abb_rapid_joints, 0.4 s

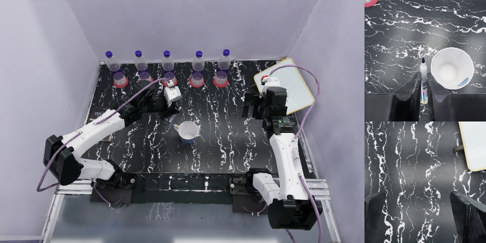R joints 1 51 53 -38 0 2, 276 -296 227, 81 2 -59, 2 -100 0, 90. L joints -37 73 57 -16 26 19, 259 32 222, 36 -82 -45, -93 -37 -8, 8. Camera -214 -38 958, 49 5 -87, 6 -100 -3
T_ROB_R: MoveAbsJ [1.5,51.5,52.6,-37.8,-0.5,1.7], vmax, fine, tool0;
T_ROB_R: g_MoveTo 89.8;
T_ROB_L: MoveAbsJ [-36.5,72.5,57.5,-15.5,25.7,19.1], vmax, fine, tool0;
T_ROB_L: g_MoveTo 8.4;

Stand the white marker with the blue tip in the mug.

T_ROB_R: g_MoveTo 90.8;
T_ROB_L: MoveAbsJ [-44.2,72.4,55.9,-2.8,19.2,8.3], vmax, fine, tool0;
T_ROB_L: g_MoveTo 0.0;
